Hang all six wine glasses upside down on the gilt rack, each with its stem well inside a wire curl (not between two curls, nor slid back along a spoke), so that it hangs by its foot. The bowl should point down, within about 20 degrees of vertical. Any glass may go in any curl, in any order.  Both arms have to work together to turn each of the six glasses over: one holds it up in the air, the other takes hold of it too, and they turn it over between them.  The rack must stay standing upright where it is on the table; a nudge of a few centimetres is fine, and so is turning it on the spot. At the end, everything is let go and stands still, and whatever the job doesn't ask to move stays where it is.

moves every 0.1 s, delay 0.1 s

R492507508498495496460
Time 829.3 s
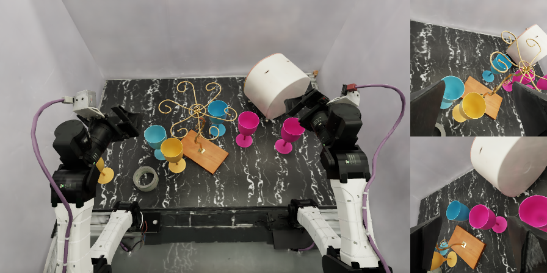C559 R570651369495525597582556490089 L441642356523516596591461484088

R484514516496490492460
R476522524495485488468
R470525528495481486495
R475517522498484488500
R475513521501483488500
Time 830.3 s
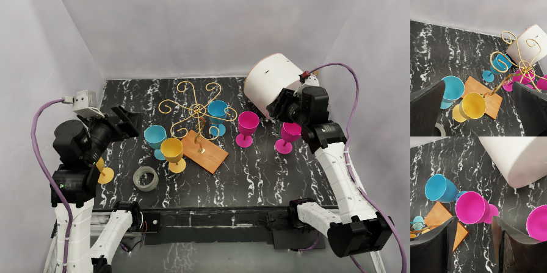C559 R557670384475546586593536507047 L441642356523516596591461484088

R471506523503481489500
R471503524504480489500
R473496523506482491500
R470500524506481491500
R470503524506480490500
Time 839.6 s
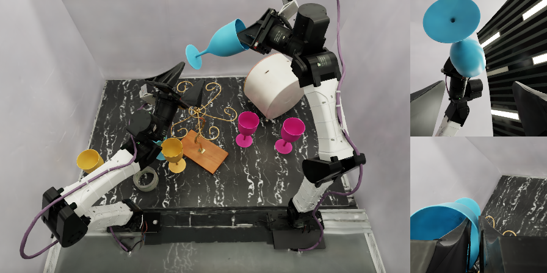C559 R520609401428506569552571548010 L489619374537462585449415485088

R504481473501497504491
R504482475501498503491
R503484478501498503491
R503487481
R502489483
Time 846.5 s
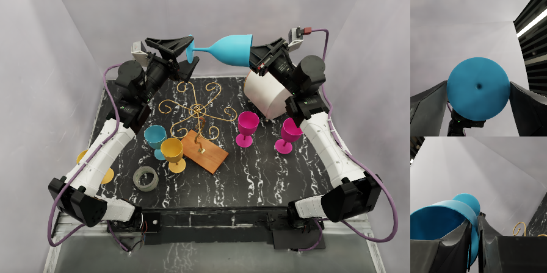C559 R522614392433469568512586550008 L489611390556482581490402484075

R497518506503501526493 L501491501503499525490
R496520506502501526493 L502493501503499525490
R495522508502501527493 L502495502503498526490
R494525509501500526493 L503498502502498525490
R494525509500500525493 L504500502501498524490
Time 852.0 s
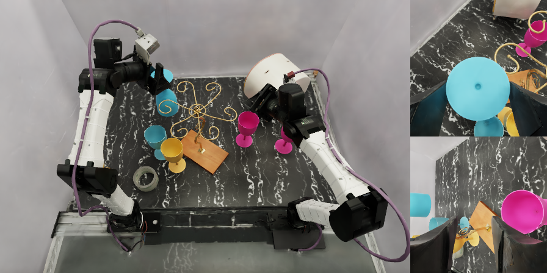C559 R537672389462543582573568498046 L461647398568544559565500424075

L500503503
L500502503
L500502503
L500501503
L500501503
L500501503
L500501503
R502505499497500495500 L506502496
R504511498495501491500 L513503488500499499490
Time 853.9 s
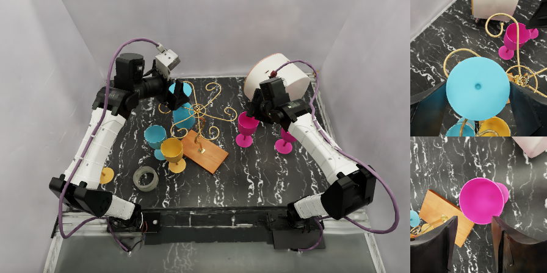C559 R542686387489573568595528485046 L478650385570542557564499423075

R520523493486502476500 L516493510502495499490
R521521493487502477500 L515494516501496499490
R517513494491502484500 L513494522501496499490
R513507495495501489500 L512492524502496499490
R510502497497501493500 L509489523503497499490
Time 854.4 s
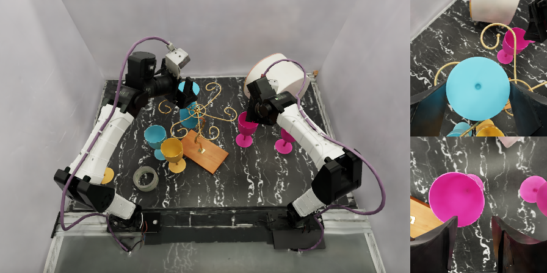C559 R547693385507582557598503483046 L483651388569544558565498424075

R507500498498501495500 L507487521504497499490
R505500499498501496500 L504487521504498498490
R504499499499501497500 L500488521503498499490
R503499500 L497489520503498499490
R502501500 L493489519503499499490
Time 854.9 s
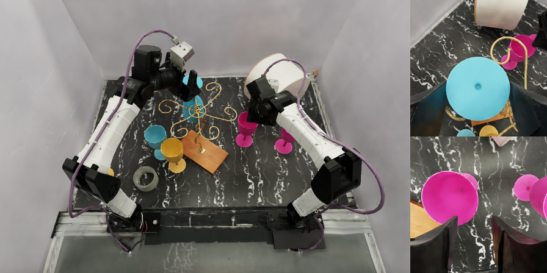C559 R548693385511582556598500482046 L485651395568543559566499425075

R501502500 L491491513
L489491509
L488491506
L488491503
L489492499
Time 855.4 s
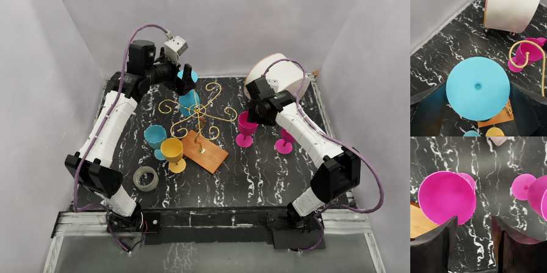C559 R549693385512582555598498482046 L481650400568542561567498426075

L489493497
L488492494
L487492492
L488492488
L488492485
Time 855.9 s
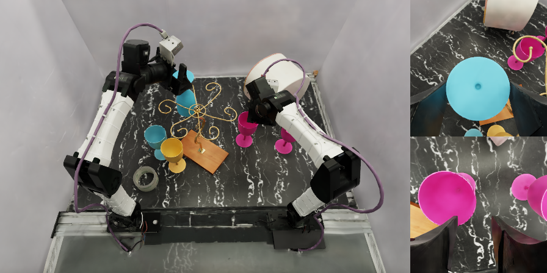C559 R549693385512582555598498482046 L478651400569542559566497425075

L490492487
L495491486
L499493487
L500495487501500500490
L503495487
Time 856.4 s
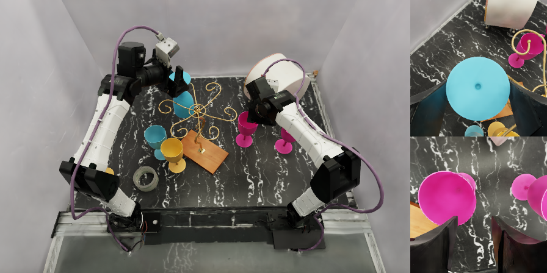C559 R549693385512582555598498482046 L476650398569542560566498425075

L505493488
L505492489
L504492491
L501492493
L499492495
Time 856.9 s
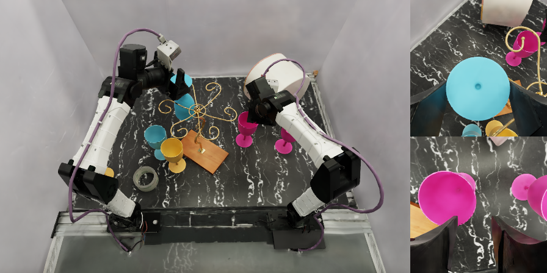C559 R549693385512582555598498482046 L477650395569542559565498424075

L499492495
L500492495
L500494496
L500498499
hold
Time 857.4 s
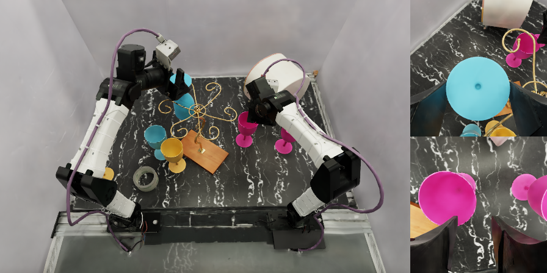C559 R549693385512582556598498482046 L477648394569540561566500425075

L500503502
L500503502
L500503502
L500503502
L501502502
L501502502
L501502501
L501502502
R501505505501500500500 L501507502
R502510511502499501500 L501512502500500499490
R503518516 L500517502500500498490
R504524518 L500515500501500497490
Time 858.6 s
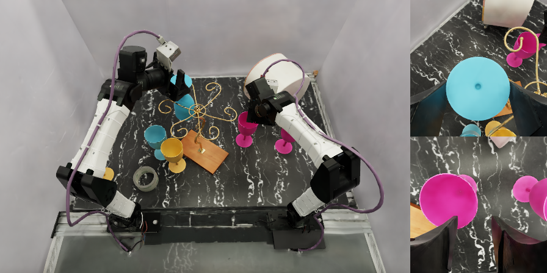C559 R548694386511582557598499482046 L477652395568542560567498426075

R504526519 L500504497504500496490
R503528519 L500502495503501497490
R502525516501499501490 L500502495
R502520515501499501490 L500502496
R501513511501499501473 L500502495499501499514
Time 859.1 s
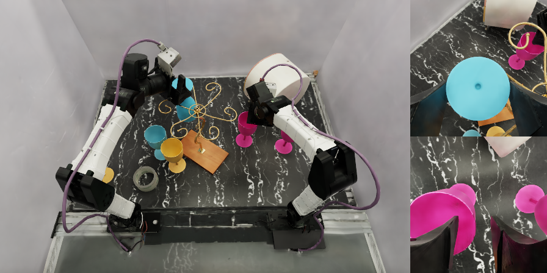C559 R550703390511581557598499482040 L477655396569538562567500426075

R500507509500499501479 L499502495498501499514
R501506505500499501485 L499502494498501499513
R501506503 L499499494
R502506502 L499499495
R502505502 L499498495
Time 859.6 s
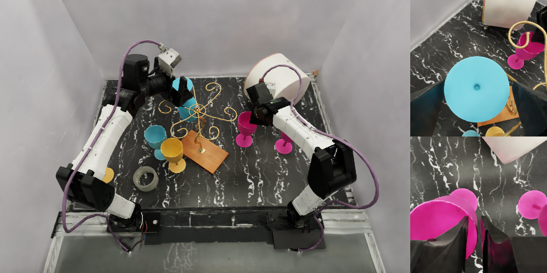C559 R549704392510580559599500483017 L478656395569538561567498425088

R502505501 L498498496
R501505500498500500483 L498499497
R500504499498500499483 L498501498
R500502499499500499491 L494491495
R501502498499500499495 L489480491
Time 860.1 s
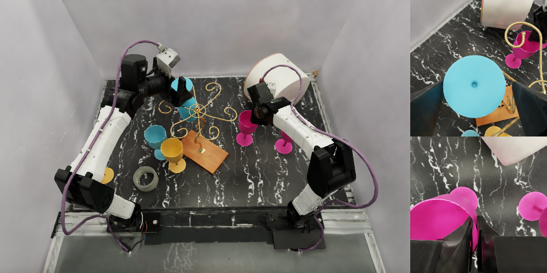C559 R549705393510580559599501483006 L477655394570537561566498425088

R501491498499500499495 L489468484497499496500
R501480498499500499495 L491455479497499491500
R501466498500501500495 L500462476493500486500
R500451498502501502495 L506472475489500482500
R500454499504501503495 L509483481490500484500
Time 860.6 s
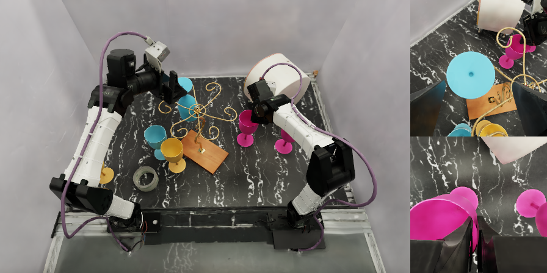C559 R550702393510581557599499483006 L474645388572535560567489427088

R501452495506503506495 L511487484489500484500
R502452489507504508495 L512489485489499483500
R502450488508504509495 L511489489491499484500
R500438488513505513495 L512487488491499483500
R500432487515505515495 L514483486492499481500
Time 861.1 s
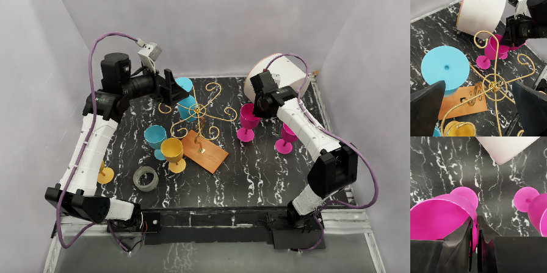C559 R550691392508580559598503482006 L476642381577529557564466431088

R500438488514505514495 L513484488493499483500
R500437487513505515495 L514483487493500482500
R500438487513505515495 L515481488493500481500
R500444487512505514495 L514483489493500483500
R502441485513505515495 L514483489492500482500
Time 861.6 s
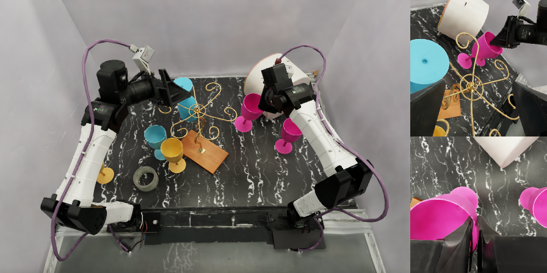C559 R550674389501574568596517479006 L479639375580520556557445439088

R502438484514505516495 L513481489492500482500
R503441486513504516495 L512484490493500483500
R503438485515504516495 L513483489492499483500
R503438484515504517495 L513482489492499481500
R502444484514504515495 L511483491493499483500
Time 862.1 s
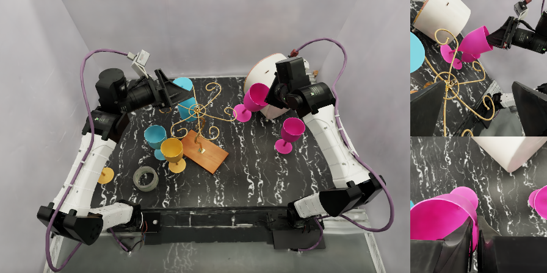C559 R551660386495566575592532478006 L483636369583511555545428447088

R503440483515504517495 L510483492492498482500
R503438481516504518495 L510481492492497481500
R502445483514503516495 L510484494493497484500
R499443480515502518495 L510483492492496481500
R496441477515501520495 L509482492492495479500
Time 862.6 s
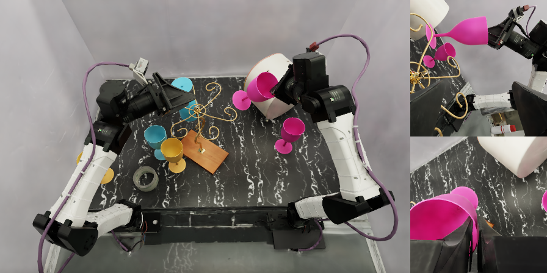C559 R552645382490555583586547479006 L487633363585502553529414457088

R497451480512500517495 L507486496494495483500
R493449476512499519495 L508484495493495481500
R490449473512497521495 L508480496493495478500
R484450469511494523495 L510482496491495475500
R480448465511492525495 L511481495490495473500
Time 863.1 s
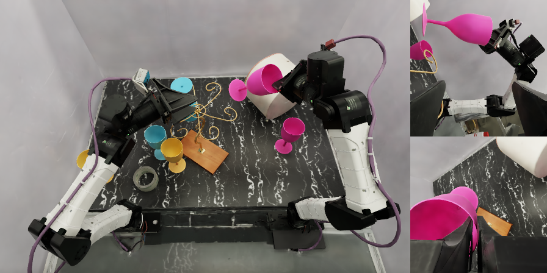C559 R551634378482546587576562483006 L490631356583491555511406469088

R477449463511490525495 L511476500490494472500
R476452464510489525495 L510475503490493472500
R479459471509490520495 L506477507493493478500
R480462475508491519495 L504479510494492479500
R482465479508491517495 L504480512494493481500
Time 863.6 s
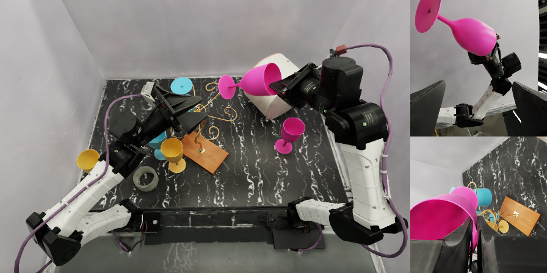C559 R545626368467537587563577491006 L496627352579478557486403482088

R482467479508491517495 L506484512494493483500
R485467480508492515495 L508488511494495486500
R487469480508493514495 L507491512495495488500
R488471482507494513495 L506493511496495489500
R489473484507494512495 L506494510496495490500
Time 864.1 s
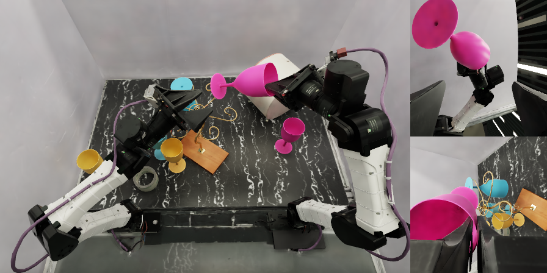C559 R541622364457532584554584495006 L498623353573470562471405489088

R490474484507494511495 L507495509496496490500
R490474484507494511495 L507495509496496491500
R491475485507495510495 L506496509497496492500
R493476486507495509495 L505497509498496494500
R495478488506496508495 L504498508499496496500
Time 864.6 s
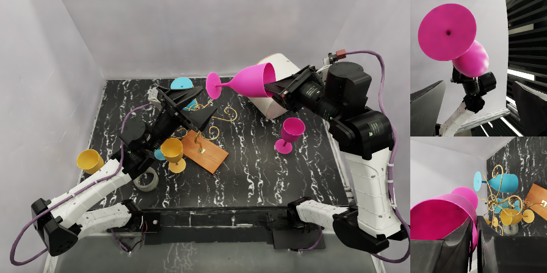C559 R538620362452529583548588498006 L500621354569467564463408493088

R497479490506497507495 L503499507499497497500
R498480491506498506495 L504500506500497498500
R498480491506498506495 L504500506
R499481492506499505495 L504501506
R499485493505499504495 L504502505
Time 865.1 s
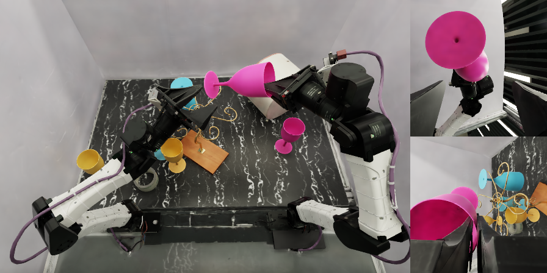C559 R537617361449525582545589500006 L500621355567465566460409493088

R499491496503499502495 L502501504
R499496499
hold
hold
R500501502
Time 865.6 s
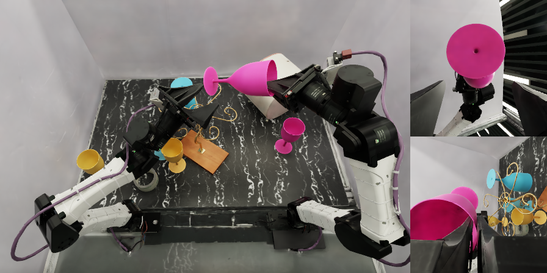C559 R537614359448521583542591504006 L500621356565465567459409492088

hold
hold
hold
hold
hold
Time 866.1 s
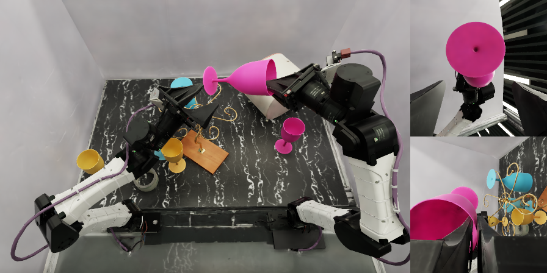C559 R537614359448521583542591504006 L500621356565465567459409491088

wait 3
L501498509
L502496518
L502495518
L501488517
L500481510502502495500
L499480510502501495500
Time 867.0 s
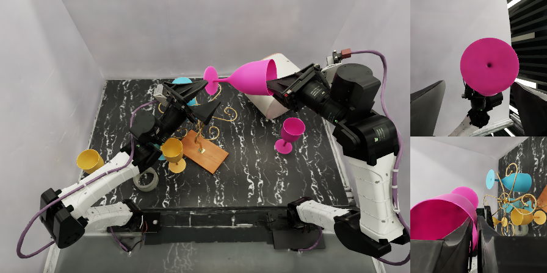C559 R537614359448521583542591503006 L502624362566469568464407493088

L499482511501501495500
L498484507501501495500
R499499499 L498485507501501496500
L498485507501501496500
L498485508500501496500
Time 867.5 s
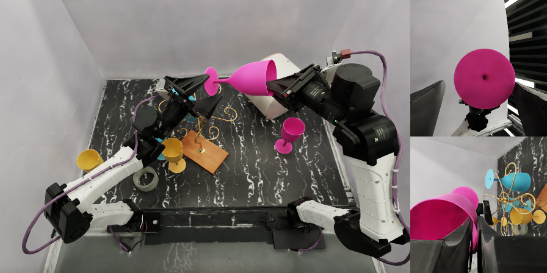C559 R537615359448522583543590503006 L503623366566467567462408492088

L499486509500501496500
L498487506500501496500
L498487504501501497500
L497487501501501497500
R500498500 L496487501501500497500
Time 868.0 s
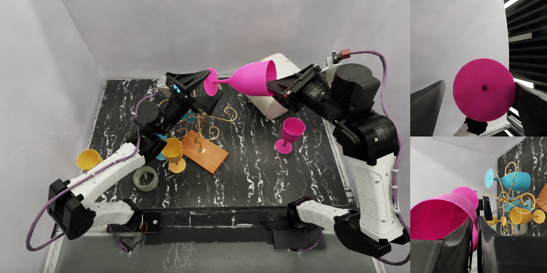C559 R537615359448522582543590503006 L504622369566467567462408493088

R500498500 L496488500501500497500
L496488500501500497500
L496488500500500497500
L497491500
L499495500
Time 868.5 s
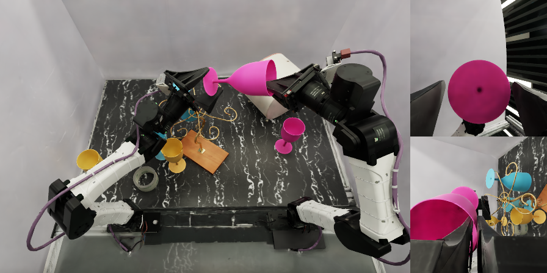C559 R537614359448522582543590503006 L503620369565465567460409492088

hold
L500503501
L500503500
L500502500
L501503500
L500502500
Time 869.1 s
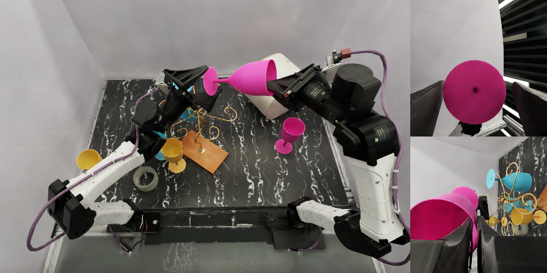C559 R537614359448521583542590504006 L503619369565465567459409492088

hold
hold
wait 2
L500501500501500500468
L500500500501500500468
L500501500501500500476
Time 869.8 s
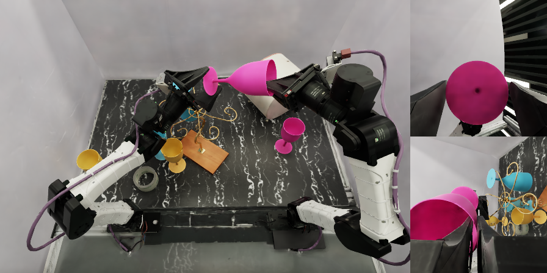C559 R537614359447521582542591504006 L503619369565465567459409493078

L500500500501500500481
L500500500501500500481
L500500500501500500481
R500506500502500504495 L500500500503500504490
R500511500504500508495 L500499500504500509490
R500517500506500515495 L499496500507500515490
R499517501508500520495 L499491499509500520490
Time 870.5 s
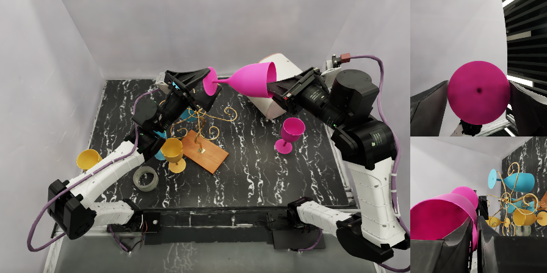C559 R537617359447517583538592505006 L504620369568467566463407492075

R495516502510499523495 L498486498511499523490
R493514503511498523495 L497483498511499524490
R492514504511498523495 L497484498511499524490
R492513504511499524495 L497485498511499523490
R491514504511499524495 L498487498511499523490
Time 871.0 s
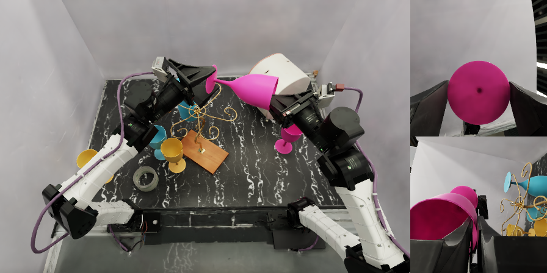C559 R537624358447492584511598516006 L504617368576480561490402480075

R491515505511500524495 L499488498510499523490
R491514505511500524495 L501487497510499523490
R490514505511500524495 L502488496510499524490
R490514504510499524495 L503489495510499524490
R490514504510499524495 L504490494510498523490
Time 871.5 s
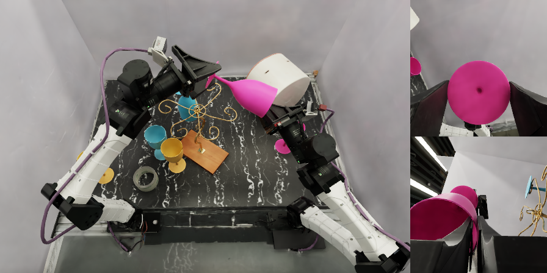C559 R533631359454466582482594529006 L505613368581496559519407468075

R489514504510499523495 L504491493510498522490
R489514504510500522495 L503493494510498521490
R492511503508500519529 L504495494508498518490
R494509502507500515529 L504497494507499515490
R499506499504500510526 L503498495504499510490
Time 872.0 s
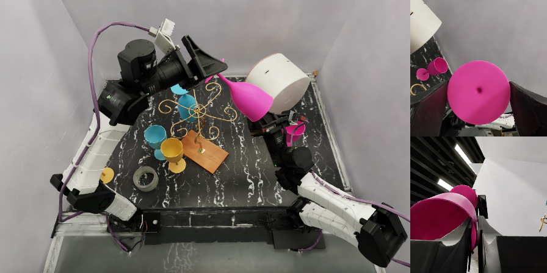C559 R528637361465447577459583538020 L506610367579510560542420458075

R503500496504500507500 L501502496502499506490
R513508487502500504500 L500503497500499504490
R519522483 L500503498
R518530483 L500501497
R524525497496505497500 L494497496503501504490
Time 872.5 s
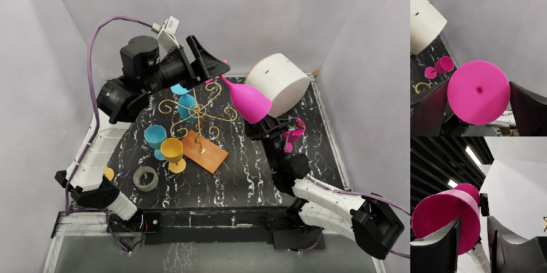C559 R531639358469441575453578542034 L507610367578514560547423457075

R528521515493510495500 L488494494506503506490
R524522523491511493500 L487494494507503506490
R518519533488511487500 L486504485507504511490
R508517540485509481500 L488514476506505516490
R501514537486506481500 L489514474505504515490
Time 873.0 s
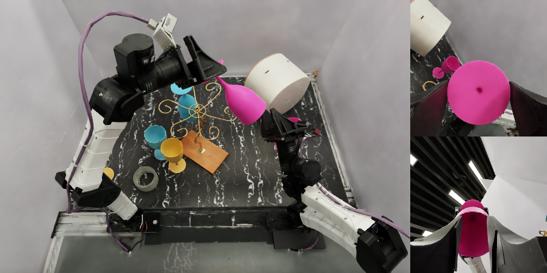C559 R544640360481442579460578548034 L504610365578517560552430451075

R497503532488502481500 L494515466504504516490
R491503527488499480500 L499518463503502516490
R491500528488499477500 L502522459503501517490
R492503522490499481500 L498516472502499513490
R490505519489498480540 L498519479502497513490
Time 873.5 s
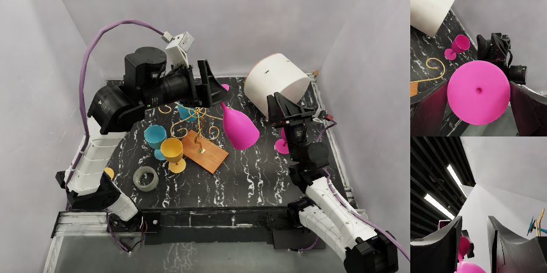C559 R548634369479450584478586545034 L507617351579531553560443444075

R489509520488498479540 L500522482502495514490
R491503521488498477540 L508526478503496516490
R493498519490499476516 L514534479504498519490
R492500516489498474512 L515541490505495521490
R492507514489498476500 L512540500505494519490
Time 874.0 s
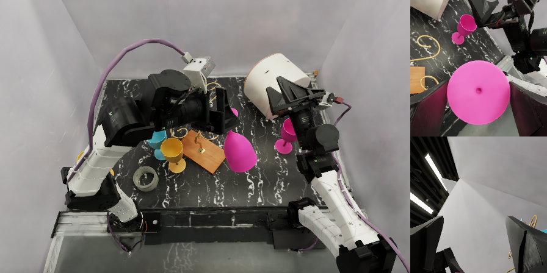C559 R547627373471460587496591541086 L512626340573543553568456441075

R492510512489498473500 L510543507508493521490
R493513510490498473500 L508543510510493521490
R494514509491498476500 L506535510510494517490
R495515506492498477500 L507529514512495515490
R495518505492497479500 L507519518513495511490
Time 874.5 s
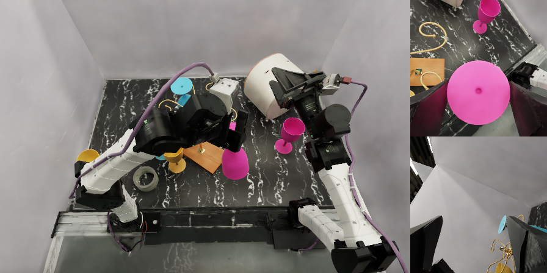C559 R546623376462473588519591536087 L516641340560555559578478441075

R496516504493497480500 L509514519513495509490
R498512502495498483500 L509512516512496508490
R498512502495498485500 L509510515511496507490
R499513502495498486500 L507508514510496506490
R499512503495498488500 L506506513509496505490
